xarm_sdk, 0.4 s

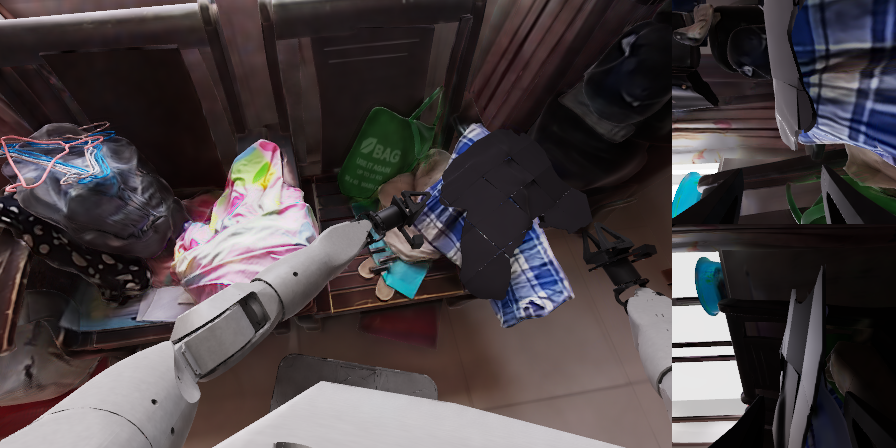R 586 -545 246, 91 42 -3, -3 -1 -100, 49. L 603 -103 257, 61 -79 -3, -2 3 -100, 48. Base. Head 8 66. Camera 151 70 1045, 40 6 -91, 15 -99 0
right.set_servo_cartesian([586.1, -544.9, 246.0, -91.6, 0.2, -65.0])
right.set_gripper_position(460)
left.set_servo_cartesian([603.5, -103.2, 256.8, -92.0, -0.1, -142.4])
left.set_gripper_position(457)
base.move(0.0, 0.0, 0.0)
head.move(8.3, 65.9)

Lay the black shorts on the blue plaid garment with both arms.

right.set_servo_cartesian([550.2, -564.2, 273.4, -91.5, 0.2, -65.3])
right.set_gripper_position(469)
left.set_servo_cartesian([582.0, -66.2, 276.6, -92.8, 0.2, -142.1])
left.set_gripper_position(467)
